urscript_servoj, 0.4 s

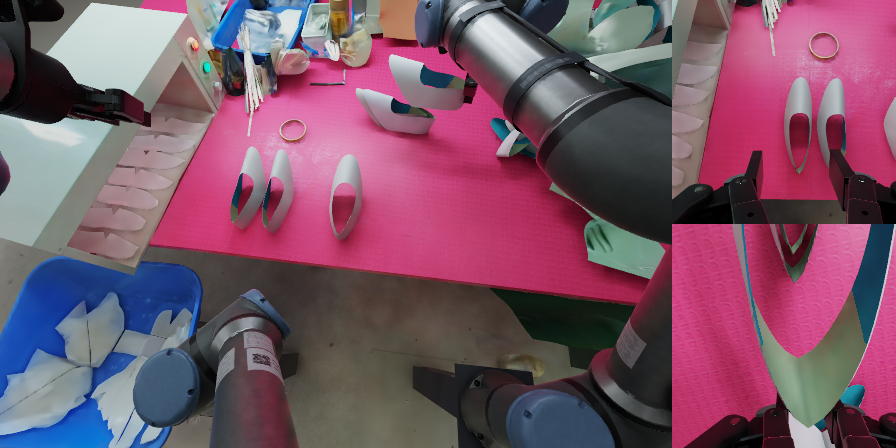R joints -72 -125 -68 -82 84 -56, 718 -248 170, -5 -13 -99, 95 -30 0, 24. L joints -45 -55 -110 -85 70 41, 379 370 428, 47 -1 -88, -1 -100 1, 48. Camera 88 0 764, 38 9 -92, 10 -99 -6
servoj([-1.2592, -2.1788, -1.1891, -1.4303, 1.4631, -0.9690]) # right
rq_move(184) # right
servoj([-0.7816, -0.9627, -1.9231, -1.4800, 1.2235, 0.7218]) # left
rq_move(116) # left

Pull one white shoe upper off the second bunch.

servoj([-1.2422, -2.1476, -1.2427, -1.4152, 1.4678, -0.8941]) # right
rq_move(255) # right
rq_move(115) # left
